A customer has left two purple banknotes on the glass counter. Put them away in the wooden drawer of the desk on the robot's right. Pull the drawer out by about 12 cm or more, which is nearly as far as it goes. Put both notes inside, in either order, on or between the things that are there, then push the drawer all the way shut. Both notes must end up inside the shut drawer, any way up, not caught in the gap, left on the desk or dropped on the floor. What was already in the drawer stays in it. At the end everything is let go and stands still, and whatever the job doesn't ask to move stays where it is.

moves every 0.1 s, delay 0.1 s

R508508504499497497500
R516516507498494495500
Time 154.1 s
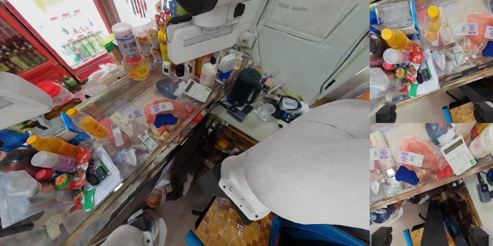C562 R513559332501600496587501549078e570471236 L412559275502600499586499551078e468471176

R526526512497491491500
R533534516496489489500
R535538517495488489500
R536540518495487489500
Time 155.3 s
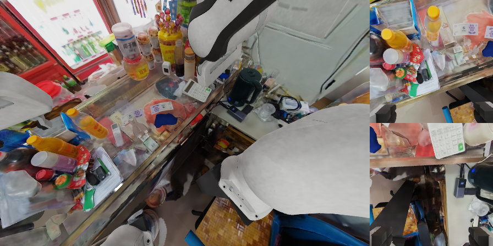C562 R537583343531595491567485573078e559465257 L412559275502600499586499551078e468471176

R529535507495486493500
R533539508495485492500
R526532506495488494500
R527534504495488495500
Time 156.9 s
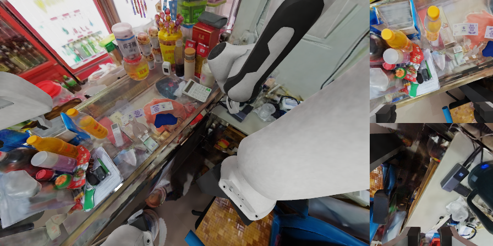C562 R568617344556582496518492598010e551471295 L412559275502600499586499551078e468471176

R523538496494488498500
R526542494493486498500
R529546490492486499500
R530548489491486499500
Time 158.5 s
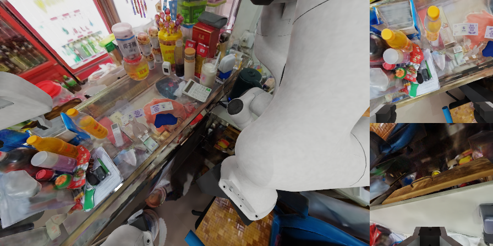C562 R598659326560580504458527587000e557508335 L412559275502600499586499551078e468471176

R522546477489486502500
R522546477489486502500
R523546477489485502500
R523545477489484502500
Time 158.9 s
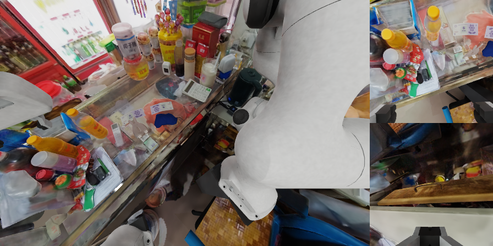C562 R604670319557582503446535577000e562521340 L412559275502600499586499551078e468471176

R525546478490484501500
R527547480490485501500
R527545483491486501500
R528546487492488501500
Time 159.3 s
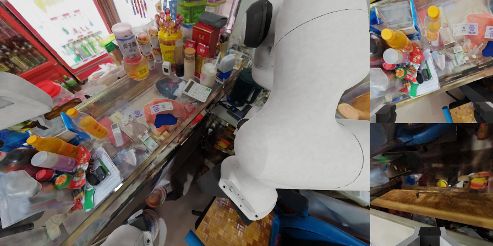C562 R610681313556583502436541565000e566533342 L412559275502600499586499551078e468471176

R530546490493489500500
R527540493495491500500
R525537496496493500500e525537494
R522533499497495500500e525530493
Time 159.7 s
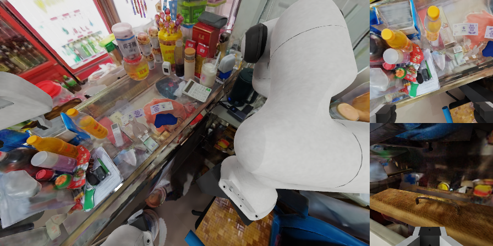C562 R617692310555583502430544556000e572545342 L412559275502600499586499551078e468471176

R519529501498496501500
R516525502498497501500
R511520501498497501500
R507518501498498501500
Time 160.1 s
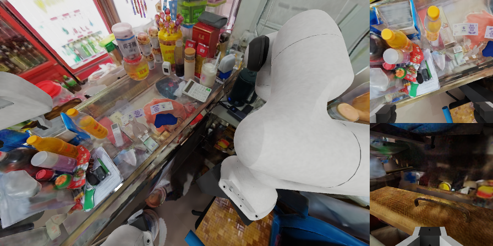C562 R623699310556583503429546554000e577552341 L412559275502600499586499551078e468471176

R505515500e518510493
R505514500e520508493
R505514499
R506513500
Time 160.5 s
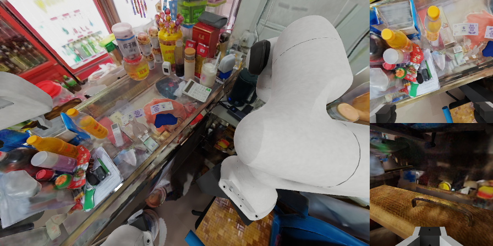C562 R625702311556583503429546553000e579555340 L412559275502600499586499551078e468471176

R505513500
R502511499e515506494
R499509499e512504495
R498507498
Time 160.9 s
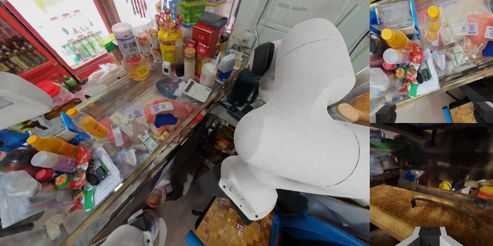C562 R627704311555583503429546553000e582556339 L412559275502600499586499551078e468471176

R499505498
R499504499
R499504499
R499504499
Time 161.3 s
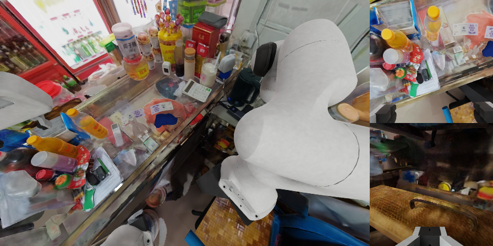C562 R627705311555584503428546553000e584556338 L412559275502600499586499551078e468471176

R500503499
R500502499
hold
hold
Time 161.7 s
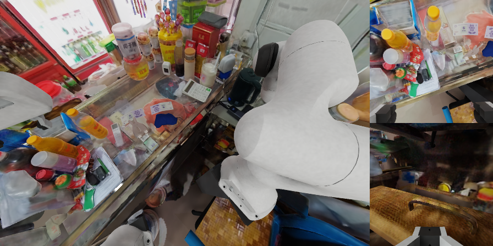C562 R627705311555584502428546552000e585556338 L412559275502600499586499551078e468471176

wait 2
R503503502
R506506504501499500500
R508509505
R510512505
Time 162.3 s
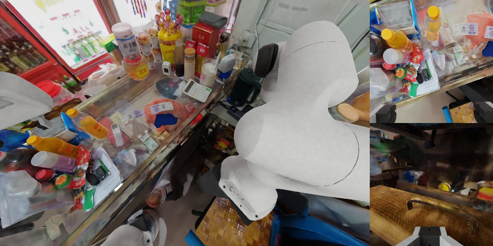C562 R627706312555584502428546552000e585557337 L412559275502600499586499551078e468471176

R509513504e515509492
R508513504e516509491
R506512503
R505511502
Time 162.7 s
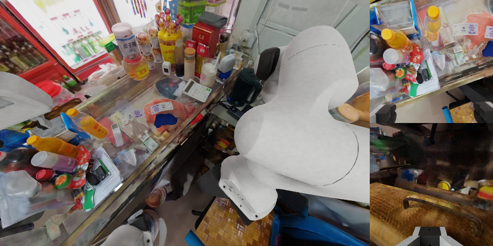C562 R629709313555583503428546552000e588560336 L412559275502600499586499551078e468471176

R503510502
R501510503
R501510503e510506494
R501510503e512506493
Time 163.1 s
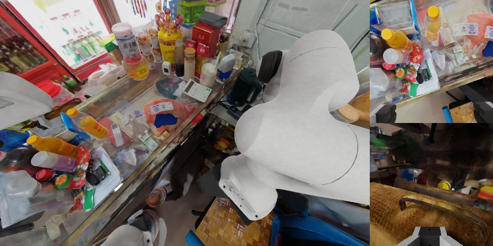C562 R631712314555583503428546552000e590562335 L412559275502600499586499551078e468471176

R502509502
R503507501
R502506500
R501505501
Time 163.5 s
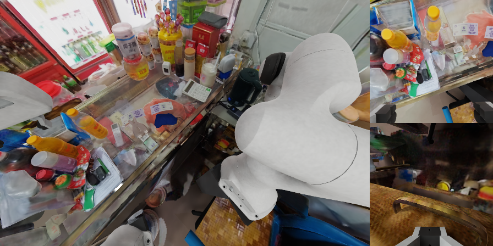C562 R631714314555584503428545552000e593563333 L412559275502600499586499551078e468471176

R500505501e510502494
R500505501e511501493
R501504500
R502504499
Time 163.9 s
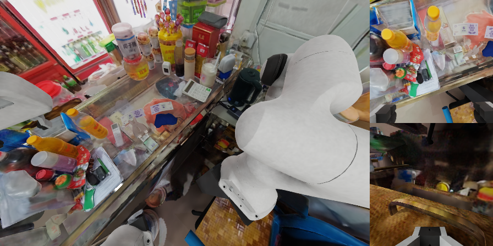C562 R630716314554584503427545552000e594564332 L412559275502600499586499551078e468471176

R502503499
R501504500
R500504501e508502495
R500504501500500499500e510501494
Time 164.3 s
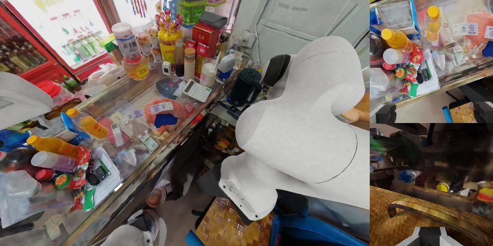C562 R630716314554584502427545552000e596564331 L412559275502600499586499551078e468471176

R500504498
R499504496
R498504494499501500500
R496504492
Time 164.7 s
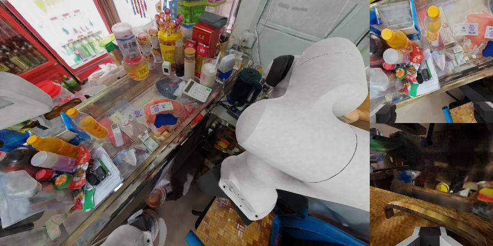C562 R630717314554584502428545552000e598564330 L412559275502600499586499551078e468471176

R494505490
R493506488e509503493
R492506486e510503492
R490506484498501501500
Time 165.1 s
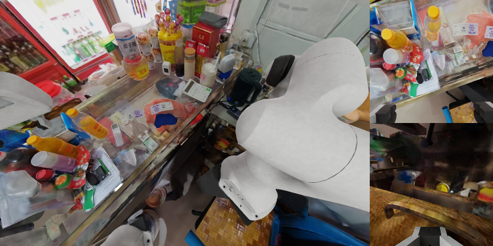C562 R630717314554584502428545553000e598564329 L412559275502600499586499551078e468471176

R489506482
R487506480
R483506475
R480506471497500501500
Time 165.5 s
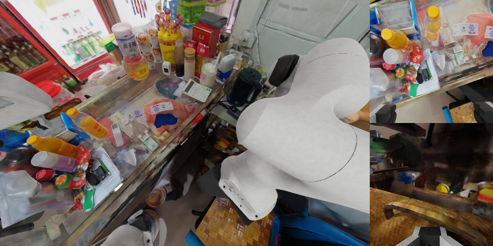C562 R630717314553585501428545553000e600564328 L412559275502600499586499551078e468471176

R477506466497501501500e507504494
R475506463497501502500e508505493
R471506458497501502500
R467506453497501502500
